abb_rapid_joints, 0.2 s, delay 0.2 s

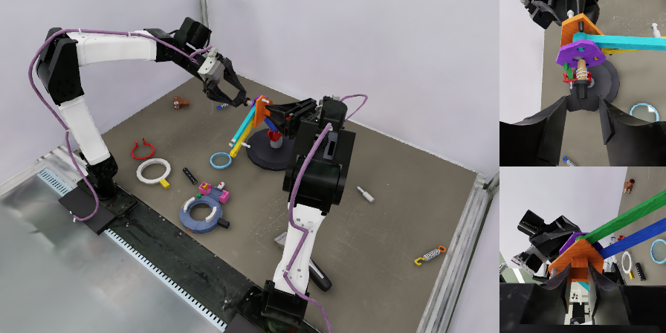R joints 18 109 60 50 -57 89, 379 -11 228, 25 97 0, 1 0 -100, 21. L joints -14 89 75 -29 53 71, 366 94 237, 22 -88 -42, -87 1 -49, 43. Camera -230 -399 776, 54 42 -73, 60 -80 -1
T_ROB_R: MoveAbsJ [18.2,109.4,60.2,49.7,-57.4,88.8], vmax, fine, tool0;
T_ROB_R: g_MoveTo 21.2;
T_ROB_L: MoveAbsJ [-14.1,88.9,74.6,-29.4,52.7,70.7], vmax, fine, tool0;
T_ROB_L: g_MoveTo 43.1;

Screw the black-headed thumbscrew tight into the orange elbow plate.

T_ROB_R: MoveAbsJ [17.9,109.3,60.2,49.6,-57.7,88.9], vmax, fine, tool0;
T_ROB_R: g_MoveTo 0.6;
T_ROB_L: MoveAbsJ [-14.1,88.5,74.3,-28.1,51.7,69.1], vmax, fine, tool0;
T_ROB_L: g_MoveTo 0.0;
